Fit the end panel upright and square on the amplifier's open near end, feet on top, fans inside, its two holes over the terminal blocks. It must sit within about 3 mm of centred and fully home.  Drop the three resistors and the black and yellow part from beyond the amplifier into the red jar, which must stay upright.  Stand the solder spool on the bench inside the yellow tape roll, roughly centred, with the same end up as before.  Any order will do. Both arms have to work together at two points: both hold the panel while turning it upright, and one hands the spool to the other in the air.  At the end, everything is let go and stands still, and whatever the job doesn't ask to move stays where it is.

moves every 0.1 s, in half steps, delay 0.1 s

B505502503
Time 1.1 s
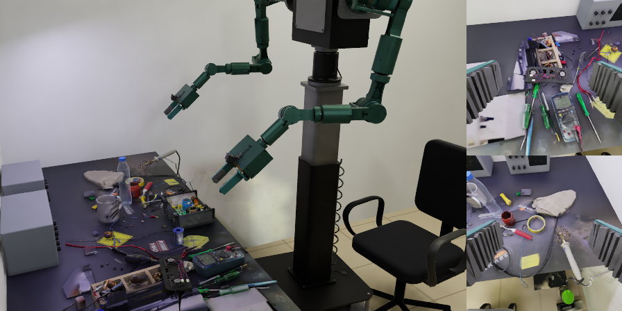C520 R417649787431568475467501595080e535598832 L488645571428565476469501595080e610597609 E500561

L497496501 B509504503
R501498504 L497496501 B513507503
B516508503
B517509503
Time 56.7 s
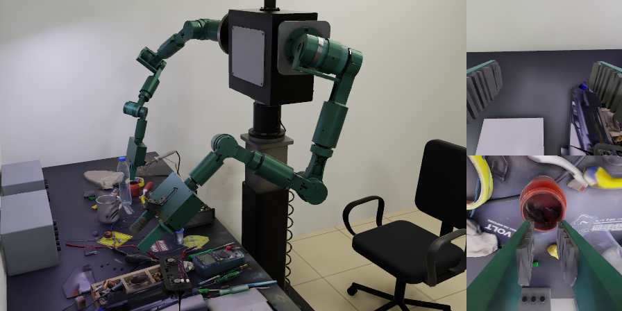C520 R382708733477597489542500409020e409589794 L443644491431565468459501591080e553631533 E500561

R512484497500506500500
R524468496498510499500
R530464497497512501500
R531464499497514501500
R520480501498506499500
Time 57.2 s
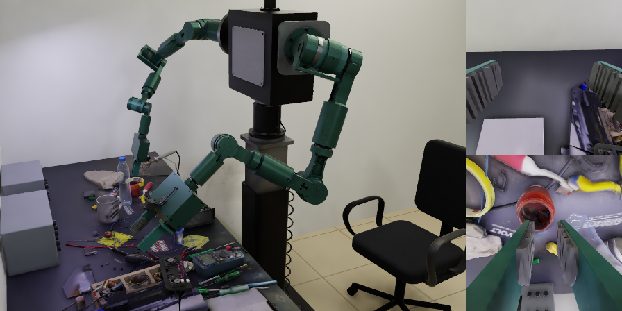C520 R387702732476596489535498406020e409587796 L443644491431565468459501591080e553631533 E500561

R504496502
hold
hold
hold
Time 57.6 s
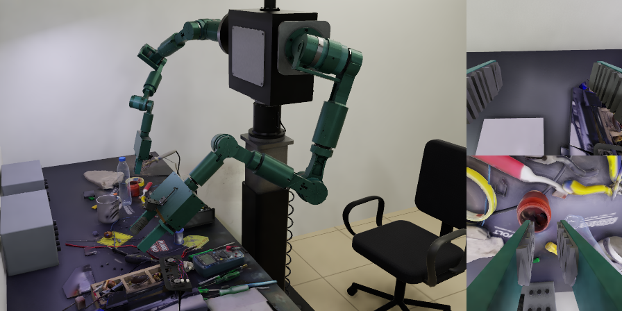C520 R389700732476597489533498406020e409586797 L443644491431565468459501591080e553631533 E500561

R501502498500502500500e501502498
R503508493497510496500e500510491
R509516482496522494500e499518484
R514524471495532491500e498528472
R519530460493536486500e498534463
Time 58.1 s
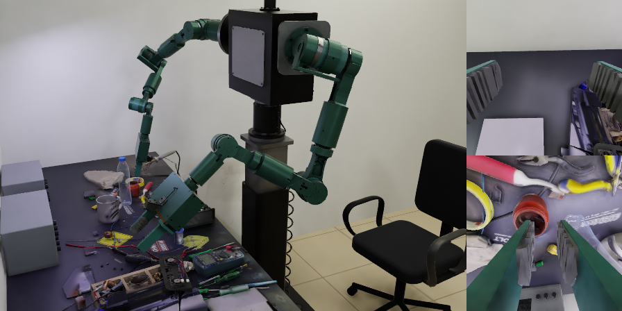C520 R389702731477597490525496403020e409588795 L443644491431565468459501591080e553631533 E500561

R522534450493542483500e496538454
R526534437493548483500e492540443
R529532425494550484500e491540431
R531530417495552482500e489538421
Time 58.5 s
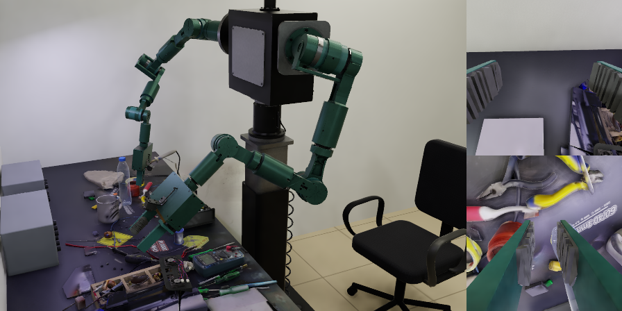C520 R395710719486599492486490401020e408597784 L443644491431565468459501591080e553631533 E500561

R532524409495552482500e488532414
R531516406499548484500e486526409
R530510406501546485500e486520405
R525502401501546489500e486510400
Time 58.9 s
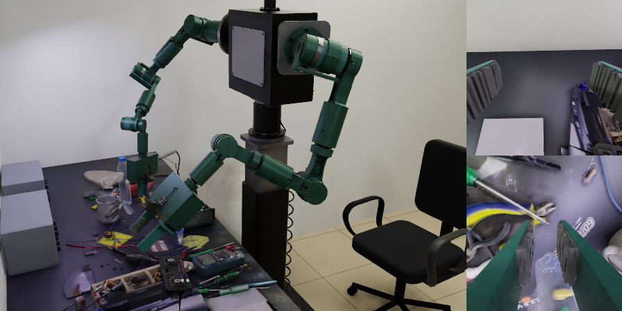C520 R401715701496600494448493415020e405603766 L443644491431565468459501591080e553631533 E500561

R521496406503542493500e486502400
R515488414503538493500e489496406
R509484420504536495500e490490413
R505482429504532500500e492486419
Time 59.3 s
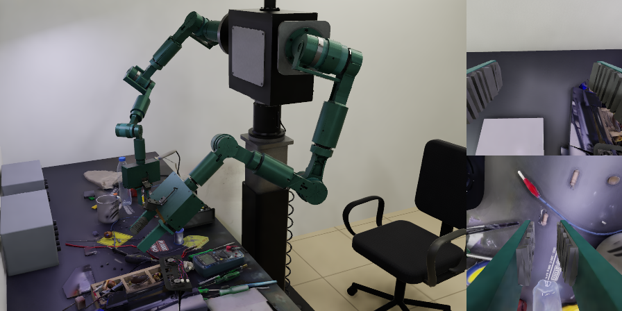C520 R405714683500600497423498436020e403604746 L443644491431565468459501591080e553631533 E500561

R503480437502524501500e495484431
R499484451502520501500e495486445
R499486464504516502500e498488457
R499490479502508501500e500492473
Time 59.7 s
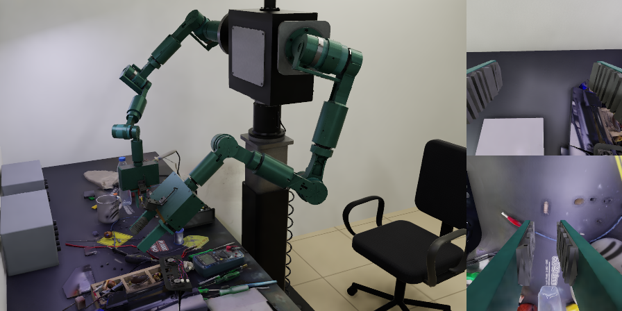C520 R405711671500600499413499451020e402601733 L443644491431565468459501591080e553631533 E500561

R500496491e500498491
hold
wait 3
R501518498e508506493
R502560496e526522475
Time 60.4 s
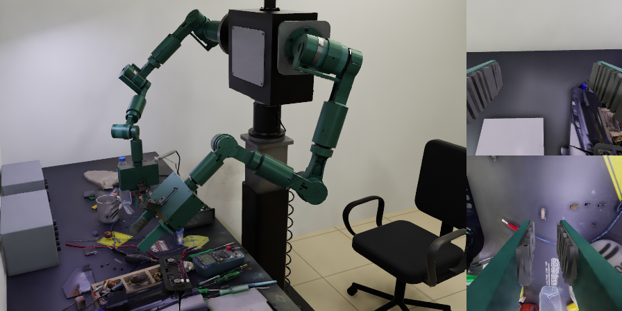C520 R405711669499600500412499453020e402601729 L443644491431565468459501591080e553631533 E500561

R507586499e540532464
R510570503e534526470
R506530501e516510485
R504506500
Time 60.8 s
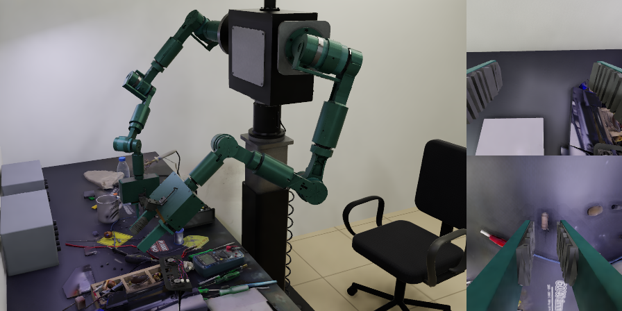C520 R406725670499600501412500453020e408605725 L443644491431565468459501591080e553631533 E500561

hold
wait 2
R499502497
R501504494
R501504494
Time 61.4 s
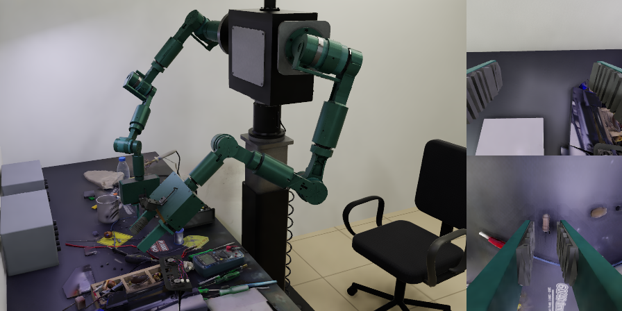C520 R406725670499600501412500453020e408606724 L443644491431565468459501591080e553631533 E500561

R500504496
R499504497
R501504498
R500504500
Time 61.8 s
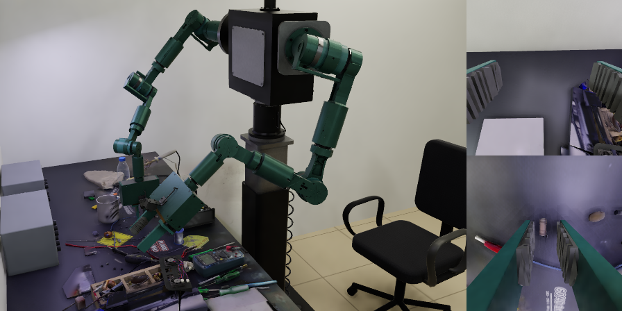C520 R406726669499600501412500453020e409606723 L443644491431565468459501591080e553631533 E500561

R500504500
R500504500
R501504498
R501504498
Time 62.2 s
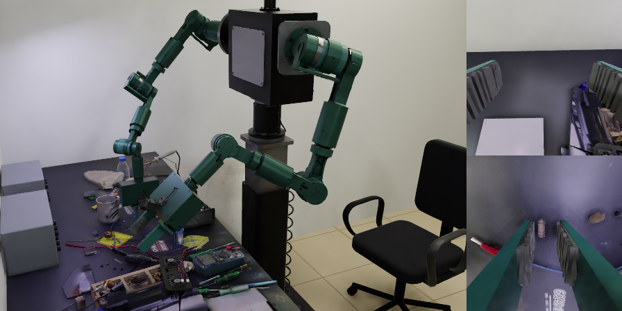C520 R405727669499600501412500453020e410606722 L443644491431565468459501591080e553631533 E500561

R500500500
R500500500
hold
R500498500
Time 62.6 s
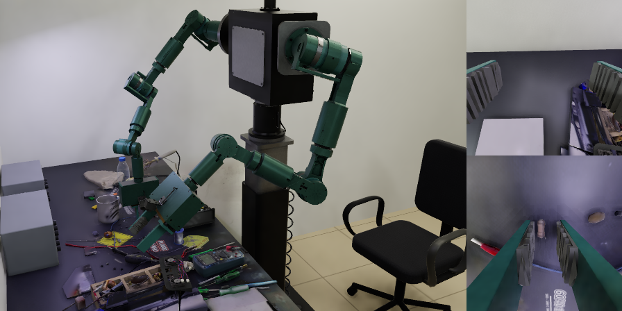C520 R405727669499600500411500454020e410606722 L443644491431565468459501591080e552631533 E500561

R500496500
hold
hold
hold
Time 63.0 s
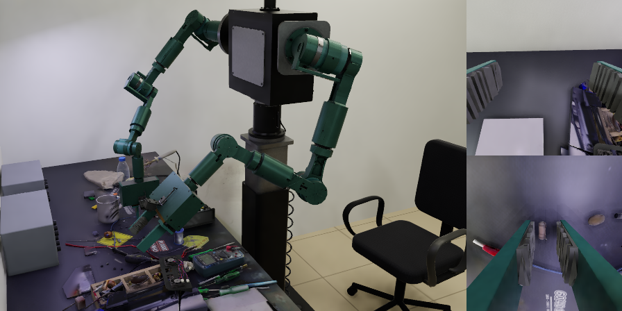C520 R406727668499600500412499453020e410606722 L443644491431565468459501591080e553631533 E500561

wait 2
R500502500
R500502500500500500480
R501500498500500500480
R500500500500500500489
R500500500500500500495
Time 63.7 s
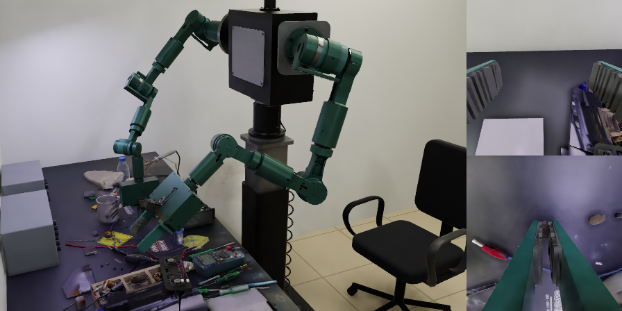C520 R406727668499600500412499453006e410606723 L443644491431565468459501591080e553631533 E500561

R500500500500500500495
R500500500500500500495
R501482503
R502464505
R508452526499510497495
R512440544498520495495
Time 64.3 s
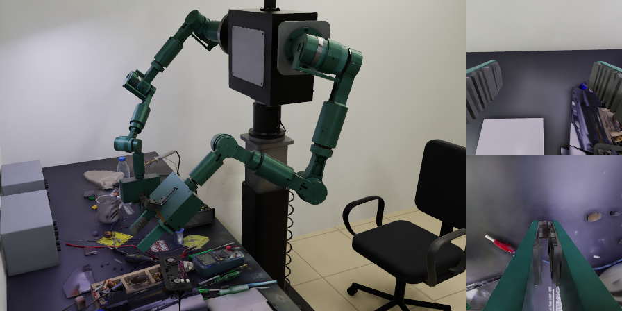C520 R407722669500600499411500455006e406604727 L443644491431565468459501591080e553631533 E500561

R514440560496522494495
R516442563496524494495
R517444566496526494495
R517442561496526494495
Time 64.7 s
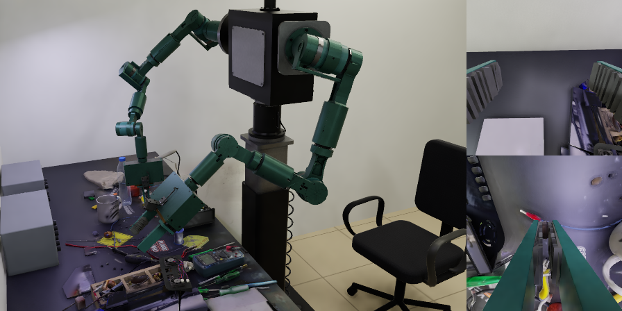C520 R410710678504600496405502469006e399599741 L443644490431565468459501591080e553631533 E500561

R512456550498518495495
R509468537497512496495
R504484520499508497495
R500496509
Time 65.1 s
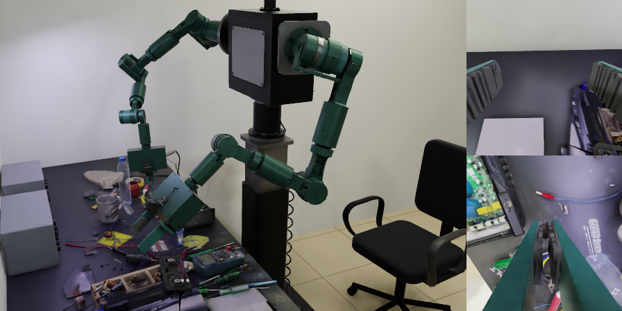C520 R413701689507600493402506483006e394593754 L443644490431565468459501591080e553631533 E500561

hold
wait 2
R502502501500504500495e503504504
R507504503498514499495e510510516
R511508510495526496495e519520534
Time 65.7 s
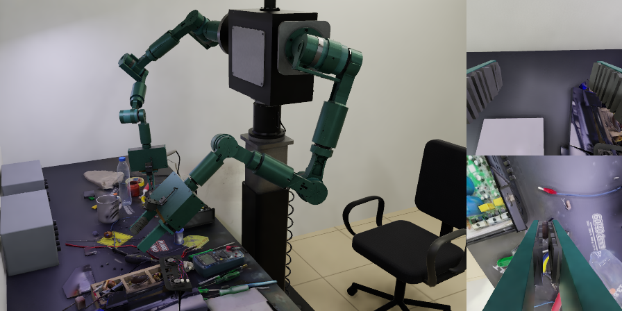C520 R414701691508599493401507487006e395593757 L443644491431565468459501591080e553631533 E500561

R511510519495538496495e529526551
R507512528495548496495e537528562
R496512536495556497495e542526574
R483510549496560500495e546520580
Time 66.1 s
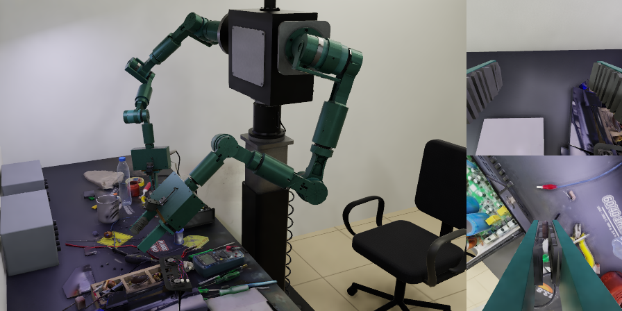C520 R416703694508599486402510518006e401598767 L443644490431565468459501591080e553631533 E500561

R470506563496562503495e551514584
R457502575498562508495e551504584
R449496582499558511495e546496580
R447490583498554513495e541488575
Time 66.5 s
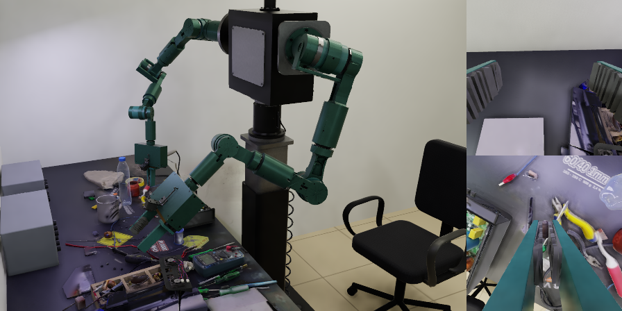C520 R409703707496598482420508560006e411600784 L443644490431565468459501591080e553631533 E500561

R447486579498548513495e536482564
R450482571498538513495e529480556
R459482558498530513495e521480544
R470484543499522511495e515484529
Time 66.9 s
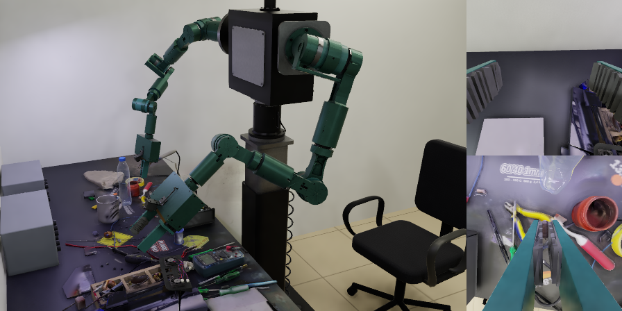C520 R398700722482597484444503583006e418597797 L443644490431565468459501591080e553631533 E500561

R483490525499512506495e509490518
R493496510e503496508
R498498504
hold
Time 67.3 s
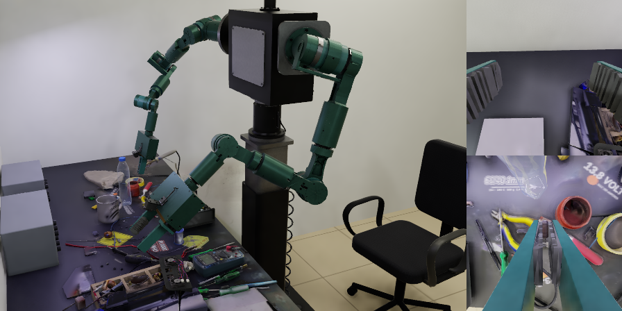C520 R395698726477596485450501587006e420596801 L443644491431565468459501591080e553631533 E500561

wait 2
R474520512497512505495e517514502
R436556540495534515495e549540504
R437564556496536518495e556544503
R477530529498516508495e528520502
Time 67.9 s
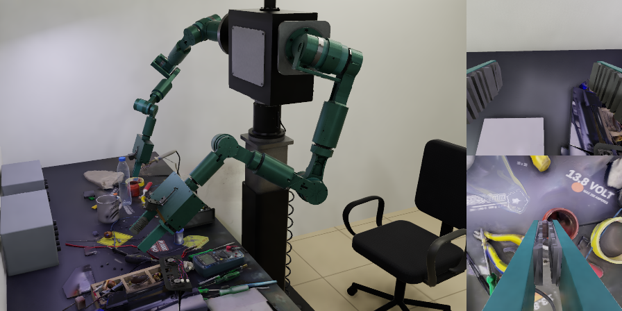C520 R386705731467594487463500593006e425599801 L444644490431565468459501591080e553631533 E500561

R497506507
hold
hold
hold
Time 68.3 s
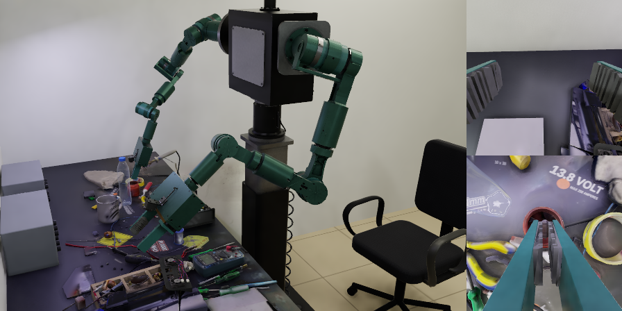C520 R384708734465593489468499595006e428601801 L443644491431565468459501591080e553631533 E500561

hold
R500500500500500500515
R500500500500500500515
R500500500500500500509
hold
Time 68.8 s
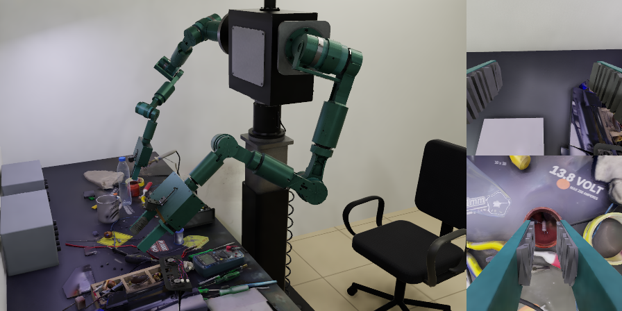C520 R384708734465593489468499595020e428601801 L443644491431565468459501591080e553631533 E500561

hold
hold
R512482499500504500500
R523466498498510499500
